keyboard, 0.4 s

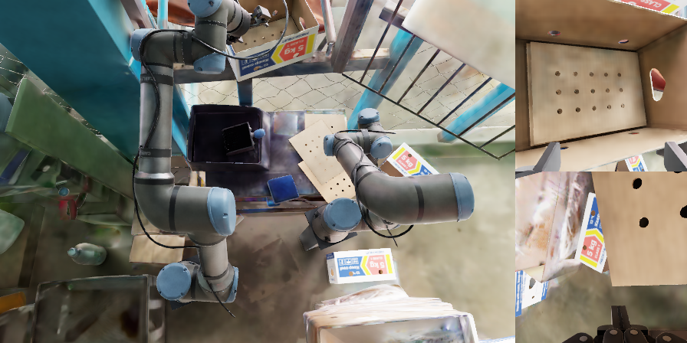R 463 1390 411, 21 85 -49, -34 53 78, 0. L -12 893 727, 36 84 41, 84 -49 25, 87. Camera 2031, 0 95 30, 100 0 0

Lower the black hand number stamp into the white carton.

R> f4 w1
